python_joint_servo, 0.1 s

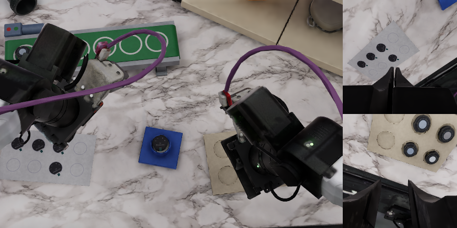R joints 41 80 58 -52 4 12, 193 -135 105, 23 14 -96, 49 -87 0, 43. L joints -23 85 67 -56 6 19, 257 192 121, 19 -19 -96, -69 -73 0, 0. Camera 23 18 853, 35 0 -94, 3 -100 1
right.servo_j([0.721, 1.395, 1.014, -0.912, 0.063, 0.202])
right.gripper.move(0.043)
left.servo_j([-0.403, 1.490, 1.163, -0.980, 0.103, 0.337])
left.gripper.move(0.000)

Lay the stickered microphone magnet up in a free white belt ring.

right.servo_j([0.800, 1.552, 1.162, -0.863, 0.129, 0.346])
right.gripper.move(0.044)
left.servo_j([-0.244, 1.378, 1.080, -0.972, 0.231, 0.603])
